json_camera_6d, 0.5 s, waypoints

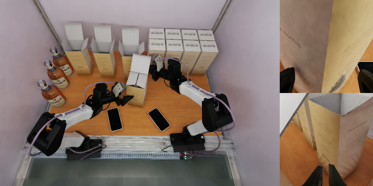R 47 -149 905, -77 -36 52, 60 -67 43, 7. L -66 -3 889, 84 -24 50, 49 73 -48, 69. Camera 945, 2 -49 -87
{"right": {"position": [0.047, -0.149, 0.905], "rotation": [-0.189, -0.649, -0.737, 0.603, -0.669, 0.434], "gripper": 0.007}, "left": {"position": [-0.066, -0.003, 0.889], "rotation": [0.249, -0.642, -0.725, 0.490, 0.729, -0.478], "gripper": 0.069}}

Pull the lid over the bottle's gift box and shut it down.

{"right": {"position": [0.039, -0.153, 0.808], "rotation": [-0.295, -0.679, -0.672, 0.632, -0.666, 0.396], "gripper": 0.007}, "left": {"position": [-0.061, -0.025, 0.868], "rotation": [0.194, -0.569, -0.799, 0.486, 0.763, -0.425], "gripper": 0.070}}
